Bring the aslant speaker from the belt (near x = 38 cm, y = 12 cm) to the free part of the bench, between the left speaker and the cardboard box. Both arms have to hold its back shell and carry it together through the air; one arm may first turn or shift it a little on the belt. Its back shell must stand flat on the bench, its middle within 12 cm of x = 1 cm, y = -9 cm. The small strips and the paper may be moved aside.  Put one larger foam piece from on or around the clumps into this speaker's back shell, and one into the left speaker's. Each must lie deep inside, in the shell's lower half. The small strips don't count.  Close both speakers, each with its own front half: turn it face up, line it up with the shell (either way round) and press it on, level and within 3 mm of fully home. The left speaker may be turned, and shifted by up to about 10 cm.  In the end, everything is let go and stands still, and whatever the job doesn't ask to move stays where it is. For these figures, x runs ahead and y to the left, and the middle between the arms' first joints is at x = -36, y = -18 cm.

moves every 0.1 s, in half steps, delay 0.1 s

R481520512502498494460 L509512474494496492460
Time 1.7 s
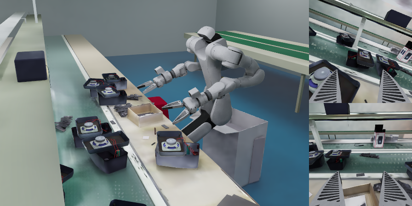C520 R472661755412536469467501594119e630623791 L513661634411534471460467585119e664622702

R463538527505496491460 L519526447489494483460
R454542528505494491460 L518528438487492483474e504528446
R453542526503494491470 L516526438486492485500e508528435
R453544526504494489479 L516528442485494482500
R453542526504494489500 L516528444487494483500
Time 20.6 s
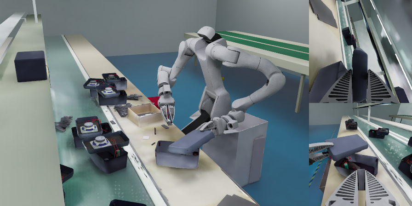C520 R519673643509553415401500490018e533658785 L559678602427500431485402516043e669614650

L491510471507506511490
L491512461510504514490
L491512461509504516490
L490502480503504510490
L491502482502504507490
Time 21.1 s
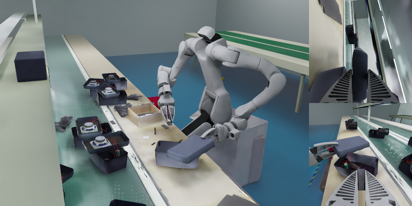C520 R519673643509553415401500490018e533658785 L558682595426499433494401508043e668613647

L492502480503502510490
L494502481503502510490e497508501
L493500483504502508490
L496500486502502505490
L498500489501502504490
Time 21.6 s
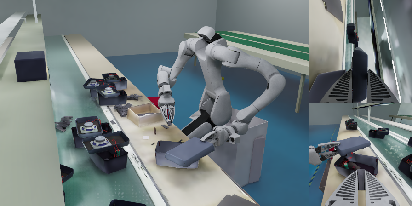C520 R519673643509553415401500490018e533658785 L557684590425497434499400505043e667614646

L497498490501502504490
L495498490502500505490
L495496490
L495496490501502504490
L496496494
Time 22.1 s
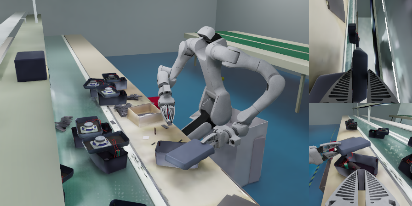C520 R519673643509553415401500490018e533658785 L556685588424497435502400502043e666615645

L496492499
L498490499
L498492499
L498492499
L498492499
L498494499
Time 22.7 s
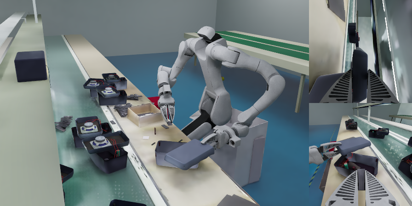C520 R519673643509553415401500490018e533658784 L556685588424497435503400502043e666615644

hold
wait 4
R497510473504504501490
R494520445506508500490
R490518437508510501490
R489516435508510501490
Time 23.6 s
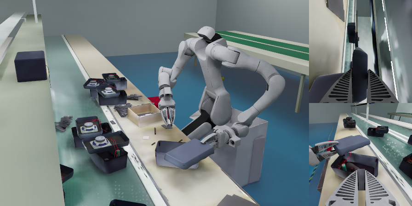C520 R518677635505556417400500494018e534658775 L556685588424496435503400503043e666615644

R490518433509510499490
R492518438509510499490
R493518436508510501490
R493520432508510501490e506478424
R493518436508508501490e502474429
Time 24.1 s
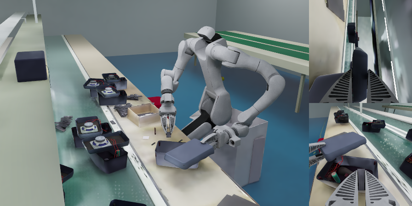C520 R516683619498562422400500503018e536655756 L556685588424496435503400503043e666615644

R494524440511506500490
R495536441511506500490
R495532454508506501490
R498538465508504501490
R497556471513502500490
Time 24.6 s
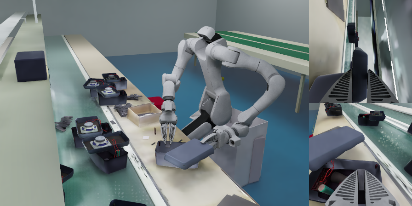C520 R514692607494569428400500508018e538650743 L556685588424496435503400503043e666615644

R498538482508500501490e488482481
R498528489504500501490e484488490
R493540491506502500490
R496542494506502500490
R501526492
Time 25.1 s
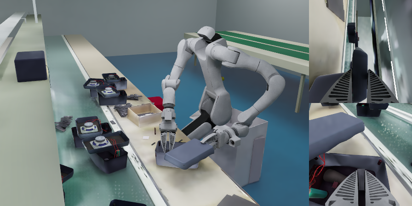C520 R514704604494574433400500509018e537647738 L556685588424496435503400503043e666615644

R499522496e489498502
R498524499e485500505
R491514501500500500519
R494504500500500500519
R501500498500500500517
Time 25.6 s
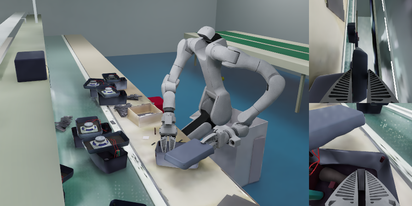C520 R514708604494574433400500509033e535647739 L556685588424496435503400503043e666615644

hold
hold
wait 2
R502470505496500501500
R501440509491500501500
R500448513494500500500
